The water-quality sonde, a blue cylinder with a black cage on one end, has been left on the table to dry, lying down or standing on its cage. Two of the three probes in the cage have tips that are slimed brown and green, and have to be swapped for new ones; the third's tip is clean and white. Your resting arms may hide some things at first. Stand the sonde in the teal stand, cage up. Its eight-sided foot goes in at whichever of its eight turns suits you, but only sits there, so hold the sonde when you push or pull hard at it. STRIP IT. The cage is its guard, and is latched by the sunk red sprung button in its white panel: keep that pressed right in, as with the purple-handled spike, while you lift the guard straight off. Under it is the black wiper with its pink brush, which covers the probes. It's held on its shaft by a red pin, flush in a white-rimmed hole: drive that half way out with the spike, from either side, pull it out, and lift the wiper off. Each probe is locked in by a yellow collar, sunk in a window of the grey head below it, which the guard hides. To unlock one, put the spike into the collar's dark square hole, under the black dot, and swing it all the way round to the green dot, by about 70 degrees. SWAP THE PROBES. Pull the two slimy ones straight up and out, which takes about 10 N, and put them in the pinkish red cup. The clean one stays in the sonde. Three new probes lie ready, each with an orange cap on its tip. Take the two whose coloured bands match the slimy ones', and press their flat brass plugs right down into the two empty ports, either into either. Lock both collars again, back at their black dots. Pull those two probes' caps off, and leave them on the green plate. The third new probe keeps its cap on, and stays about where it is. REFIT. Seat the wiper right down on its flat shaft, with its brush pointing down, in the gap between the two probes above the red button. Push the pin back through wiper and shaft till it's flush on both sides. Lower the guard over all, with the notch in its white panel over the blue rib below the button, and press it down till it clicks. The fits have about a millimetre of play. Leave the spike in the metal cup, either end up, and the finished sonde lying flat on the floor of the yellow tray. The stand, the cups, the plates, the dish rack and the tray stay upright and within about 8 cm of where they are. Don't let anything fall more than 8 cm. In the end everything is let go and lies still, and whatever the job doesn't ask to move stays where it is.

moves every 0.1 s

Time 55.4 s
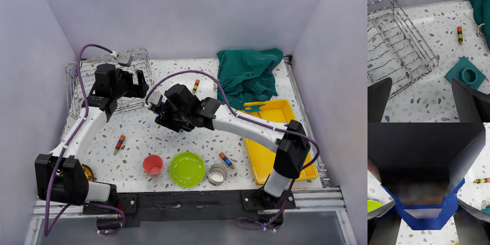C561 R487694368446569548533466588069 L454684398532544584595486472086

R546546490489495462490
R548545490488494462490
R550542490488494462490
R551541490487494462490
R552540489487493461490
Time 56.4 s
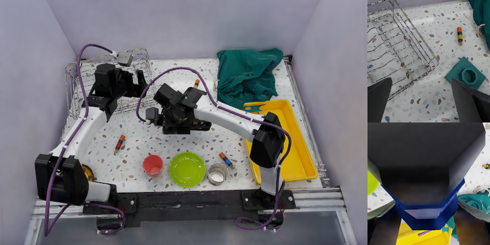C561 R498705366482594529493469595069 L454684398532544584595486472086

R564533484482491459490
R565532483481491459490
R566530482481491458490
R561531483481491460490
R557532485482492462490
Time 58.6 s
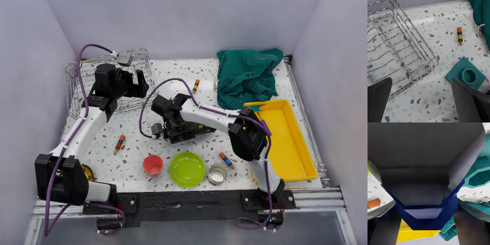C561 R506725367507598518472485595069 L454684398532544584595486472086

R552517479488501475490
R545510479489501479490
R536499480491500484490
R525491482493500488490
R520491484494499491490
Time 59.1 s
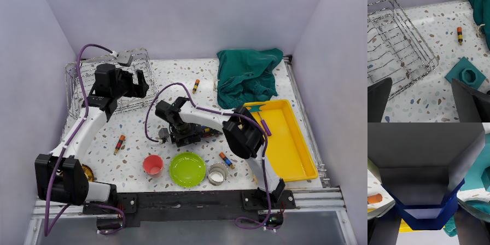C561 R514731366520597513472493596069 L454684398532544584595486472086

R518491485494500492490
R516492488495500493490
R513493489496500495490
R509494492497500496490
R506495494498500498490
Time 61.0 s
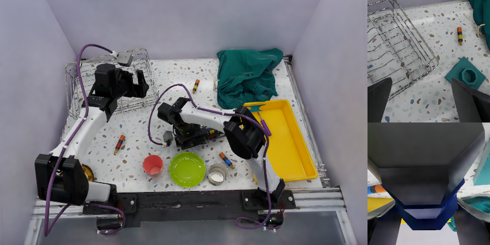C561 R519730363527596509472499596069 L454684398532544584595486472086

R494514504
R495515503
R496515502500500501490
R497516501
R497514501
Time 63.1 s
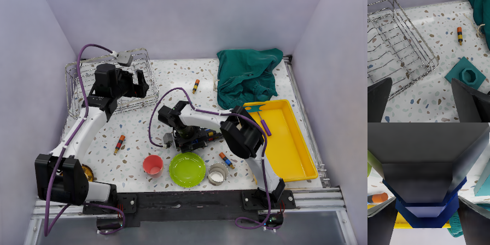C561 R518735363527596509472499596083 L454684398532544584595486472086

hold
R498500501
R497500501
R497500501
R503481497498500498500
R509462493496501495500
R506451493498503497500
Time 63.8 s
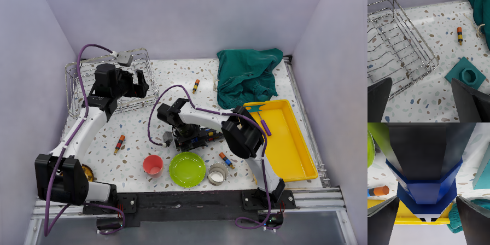C561 R518730363528596508471500596085 L454684398532544584595486472086

R504447494500506500500
R502463494502513503500
R500475495504520505500
R500487495504525506500
R499493495504528507500
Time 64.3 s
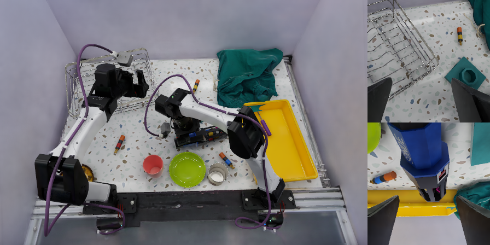C561 R517719363526596507485496599085 L454684398532544584595486472086

R500495496504529507500
R500497497504530506500
R498497496504530506500
R497497497504530506500
R497498496504530506500
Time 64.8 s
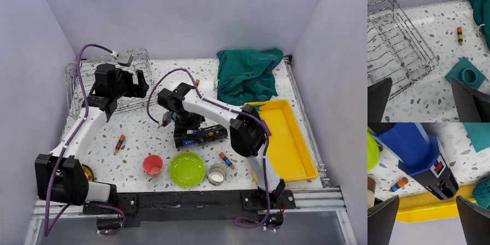C561 R518718363522597505514491599085 L454684398532544584595486472086

R497499497503530506500
R497500497503530506500
R496499498503530506500
R496499498503530506500
R495498498503530506500
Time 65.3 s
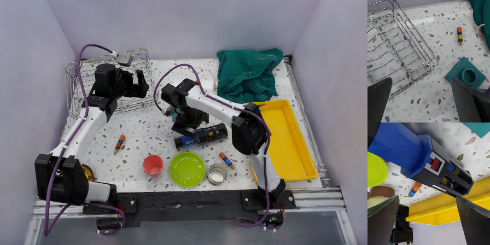C561 R518718362519598502548489587085 L454684398532544584595486472086

R494498499503530506500
R494497499503530507500
R493496500503530507500
R493496500503530507500
R493495500504531507500
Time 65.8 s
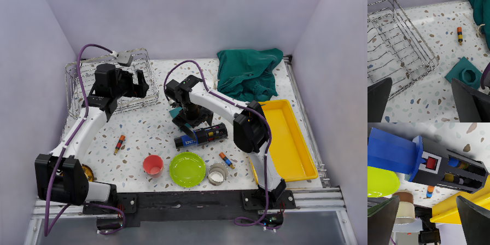C561 R518718362516599498573490567085 L454684398532544584595486472086

R493495501504531507500
R493494501504531507500
R494494501504530507500
R494494500504530507500
R494496499503530507500
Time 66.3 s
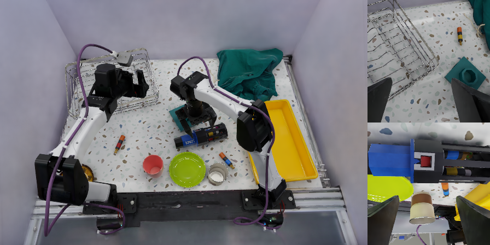C561 R518717362511599496591491540085 L454684398532544584595486472086

R494496500503530507500
R494497501503531507500
R494497502502531506500
R493497501502531506500
R493497502502530506500
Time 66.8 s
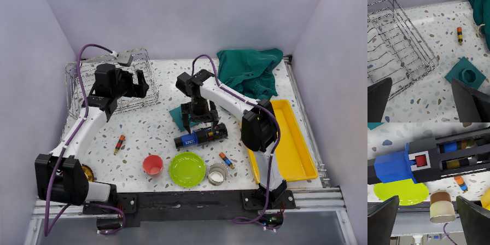C561 R518716362507600495599494511085 L454684398532544584595486472086

R494497501502530506500
R494497501502530507500
R494496502502531507500
R494497503502531507500
R493497503501531506500
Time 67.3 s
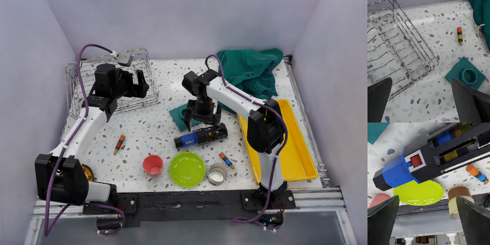C561 R518715362502600493597497475085 L454684398532544584595486472086

R493497503501530506500
R493497503500530506500
R494497503500530506500
R495497503500531506500
R495497503500531506500
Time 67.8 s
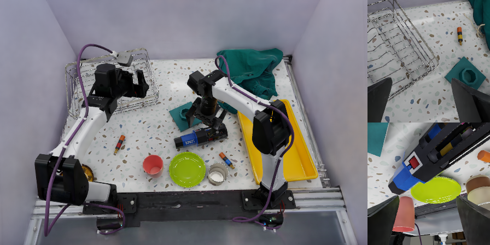C561 R517715362497600492584499446085 L454684398532544584595486472086

R494497503500531506500
R494497503500531506500
R494497504499531506500
R495497504498531505500
R495497504498530506500
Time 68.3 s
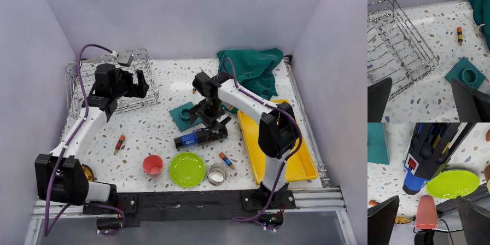C561 R517714362491599493562499421085 L454684398532544584595486472086

R496498503498530505500
R496498502498530505500
R497498501498527505500
R498498500498524505500
R499499500499517504500
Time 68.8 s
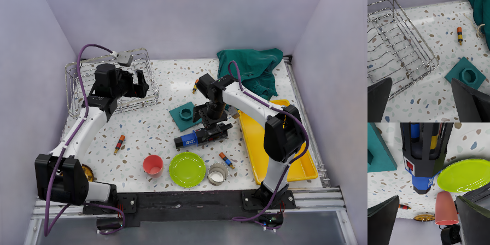C561 R517714361488599492537498407085 L454684398532544584595486472086

R498499502500511504500
R497500502501507503500
R498501502500505503500
R499501501500504503500
R499501500500503503500
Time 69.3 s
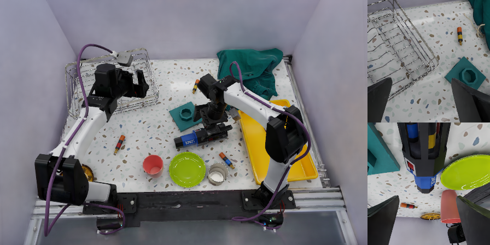C561 R517713361486599493531498405085 L454684398532544584595486472086

R499501500501502502500
R498499501
R498499501
hold
hold
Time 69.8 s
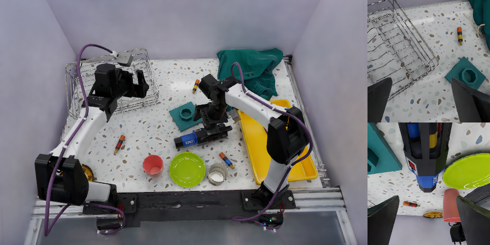C561 R516713362484599494529499404085 L454684398532544584595486472086

hold
hold
R499510504501500501500
R498520509502500502500
R498527509
R498529508
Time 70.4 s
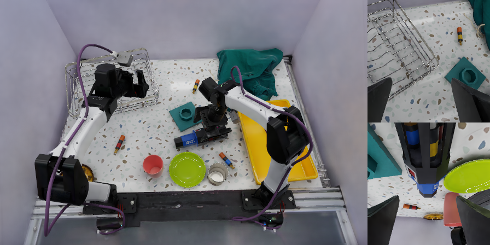C561 R516718362483598495529500404085 L454684398532544584595486472086

R498530507
R497531506
R497531506
R497530505
R498527504
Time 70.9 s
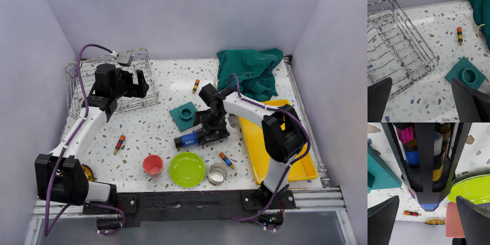C561 R516727363482598496528502404085 L454684398532544584595486472086

R500523503499500499500
R500519502
R501518500498499498500
R502518498497499498500
R503519498497499498500
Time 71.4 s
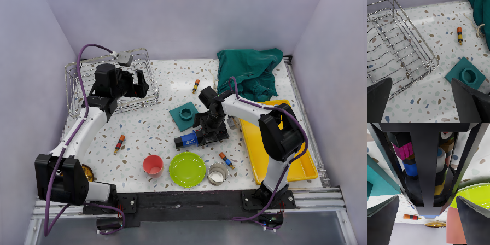C561 R516731363482598497528502404085 L454684398532544584595486472086

R504520496496500497500
R503517497497499498500
R502513499497499498500
R501511500
R501510500
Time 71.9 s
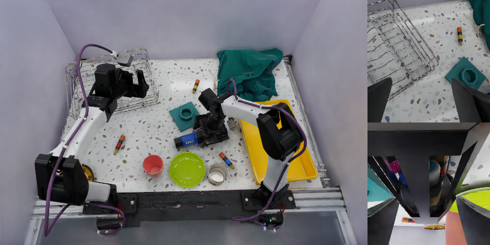C561 R517733362483598495528500404085 L454684398532544584595486472086

R501509500
R501508500
R501507500
R500503501
hold
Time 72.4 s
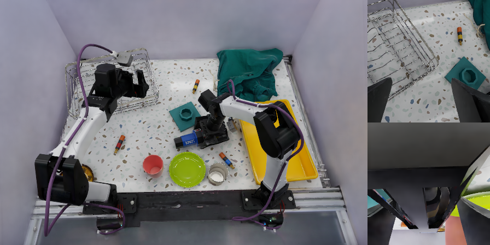C561 R517736362484599493528497404085 L454684398532544584595486472086

R499498502
R499498502
R499498502
R499498502
R499498502
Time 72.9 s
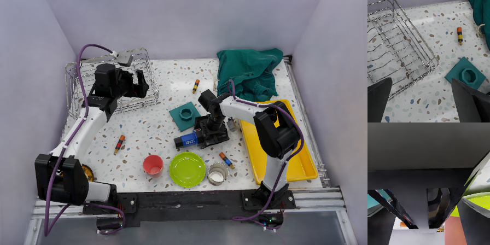C561 R517736362484598493529498404085 L454684398532544584595486472086

R499498502
hold
hold
hold
hold
R500500499500501500460
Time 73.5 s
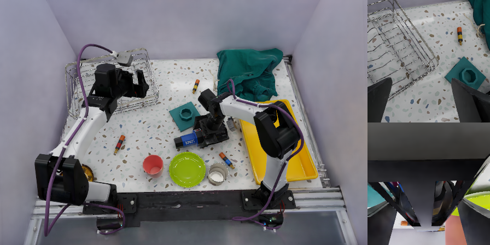C561 R517735362484598493529498404080 L454684398532544584595486472086

R500500499500501500460
R500500499500501500460
R500500499500501500460
R500500499500501500460
R500500499500501500460
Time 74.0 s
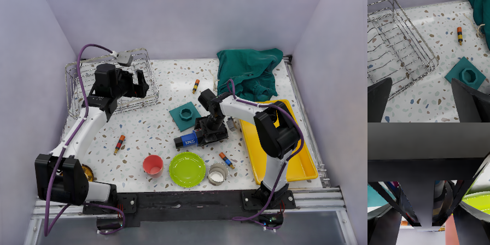C561 R517735362484598494529499404069 L454684398532544584595486472086

R494491500501500503490
R489482502501500507490
R491475500501500506490
R494468500500500505490
R494461499501500505490
R493453501502500505490
R490449504504500507490
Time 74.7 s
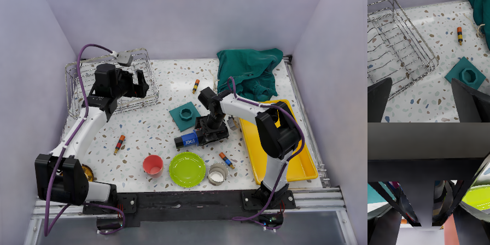C561 R517731362485598492529497404069 L454684398532544584595486472086

R488446508506500508490
R489455507505500508490
R491465504504500507490
R493473501503500506490
R493476500502500506490
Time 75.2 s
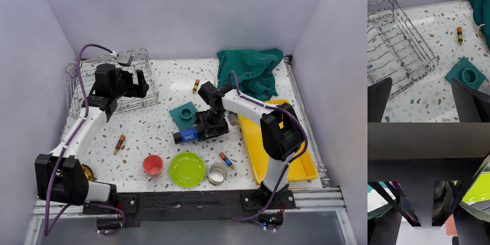C561 R516725363483598494529499404069 L454684398532544584595486472086

R492476501503500506490
R492476503503500507490
R491477503504500506490
R492481503503500506490
R494490502501500503490
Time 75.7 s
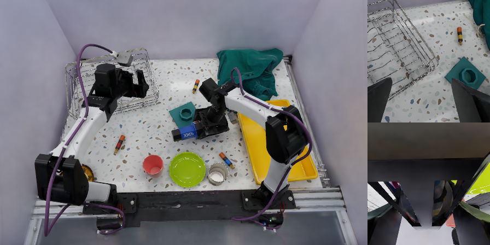C561 R515719363479598496529503404069 L454684398532544584595486472086

R498499500
R500504500
R501506500
R501505500
R500505501
R500505500
R499502504504495500490 L506496496504507497500
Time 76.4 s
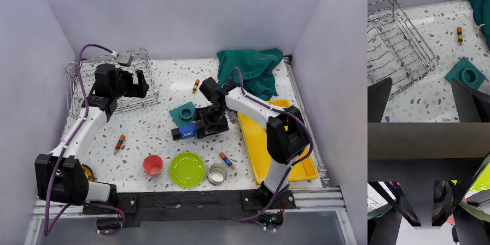C561 R514718363478597496529503404069 L454684398532544584595486471086

R499498507509490500490 L513491492508513494500
R498492510514485501490 L517489488511519491500
R497488514518482501490 L516484485514521490500
R497482517522480501490 L515481482517523490500
R496477519525478501490 L515482479519524490500
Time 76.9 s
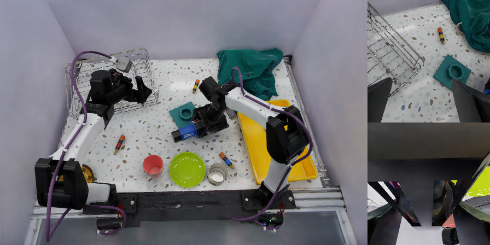C561 R514718365477597501542510410069 L459684394552533579586479453086

R495471521527478502490 L515484477519525492500
R493467522529477502490 L514485476519525493500
R492465523530478502490 L514485476520526494500
R491465524530478501490 L513487475520526495500
R490464524531478500490 L513488474520526496500
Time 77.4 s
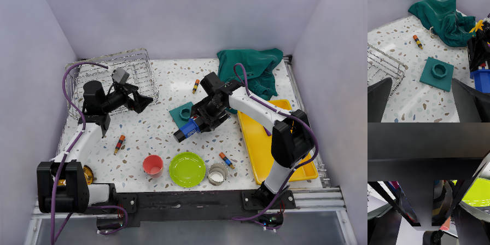C561 R514712369474595515561528426069 L463683386574515566568482428086

R489464524532478500490 L512490473519526497500
R489462525533479500490 L511494474518525498500
R489460526534479500490 L510500475516524499500
R488459528534480499490 L508505479513521500500
R488459529535481499490 L506508482510518500500
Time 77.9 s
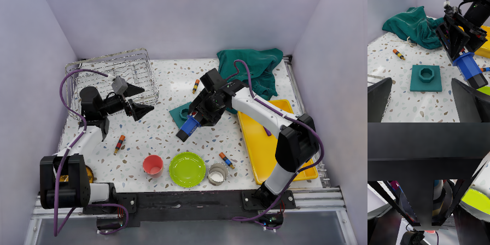C561 R513706372470591528575541447069 L467681379588503547547494412086

R487459531536482498490 L502507489506510500500
R486456533537483499490 L499508495502504500500
R485456535539484499490 L498507498
R485457536539485499490 L497507499
R485460536540486498490 L497508499497499500500
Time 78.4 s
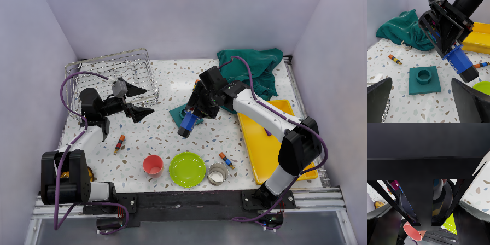C561 R510700378464582544585548479069 L468681377592500539539501408086

R487463533540486498490 L497508499497499500500
R489468531540488497490 L497508500496499500500
R490469530540489496490 L497508500496499500500
R489466531541490496490 L497508500497499500500
R488462533542491497490 L498507499497499500500
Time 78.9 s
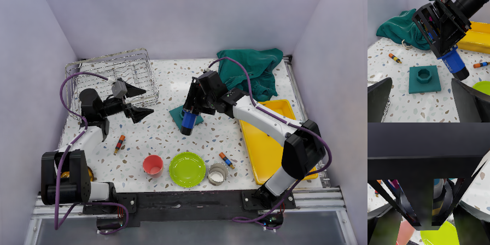C561 R508700381461572557590543508069 L468682377592500540540500408086

R488459534543492498490 L499506499
R489456535544493499490 L500502500
R489455535545495498490
R489452535545496499490
R489450535546497499490
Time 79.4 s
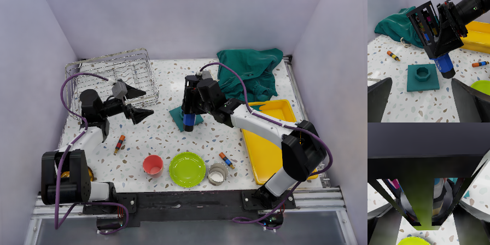C561 R506702385458560568591530530069 L468683377592501540540498408086

R490448534546498499490
R491447534546500499490
R491448533546501499490
R492454529540502501490
R494461524532504502490
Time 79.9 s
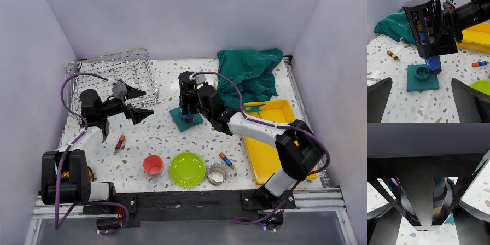C561 R503700392454539580588508547069 L468684377592501540540497408086

R496467519526505504490
R497467516523505505490
R497468515521505506490
R497470514520505505490
R498469513519506506490
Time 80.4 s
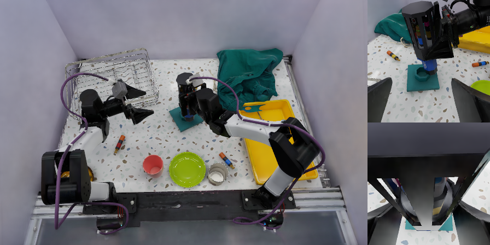C561 R503703393454535581587501549069 L468684377592501540540497408086

R498468512518506507490
R499466511517506508490
R499466511516506508490
R500466511516506508490
R500466511516506508490
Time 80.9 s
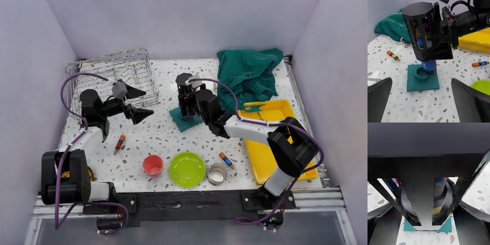C561 R502703393455534582587498549069 L468684377592501540540498408086

R499466511515505508490
R499466511514505509490
R498467511513504509490
R496469510511503510490
R495472508510501509490
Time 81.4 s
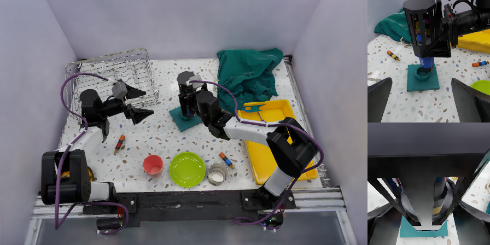C561 R503700395458527587590496544069 L468684377592501540540498408086

R494476505508500508490
R494481503506499506490
R495486502504499505490
R497492501502499503490
R498495500
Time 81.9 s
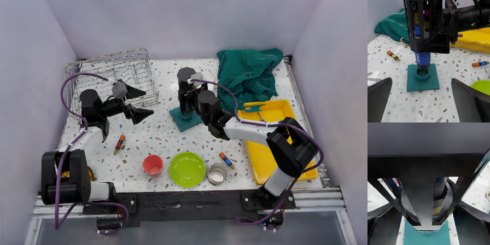C561 R502695396457520588590499544069 L468684377592501540540498408086

R499498499
hold
hold
R497501500504498501490
R496503500509497502490
R496507500508497502490
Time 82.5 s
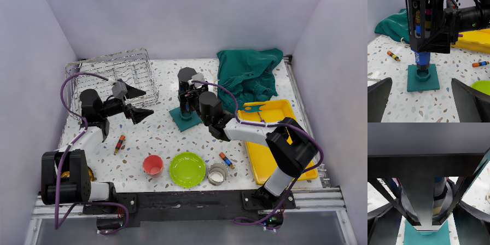C561 R502694396456515589590499544069 L468683377592501540540498408086

R497511500505498500490
R496513501501498499490
R497512500500499498490
R498514500499499498490
R498518499498499497490
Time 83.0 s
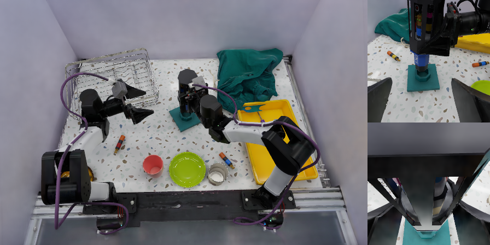C561 R502696396456512589589499545069 L468683377592501540540498408086

R499518499497499497490
R499516499497499497490
R499513499498499497490
R499512499498499497490
R499512499498499497490
R499512499498499497490
R499512499498499497490
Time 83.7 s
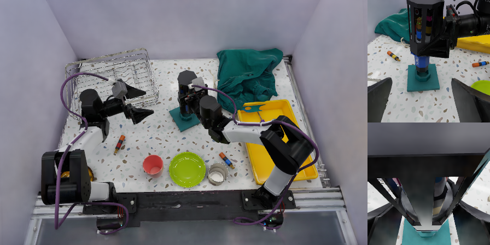C561 R502698396455514588589498545069 L468683377592501540540498408086

R499511499
R500507499
R500503500
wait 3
R499501500500501501490
R498502500501501501490
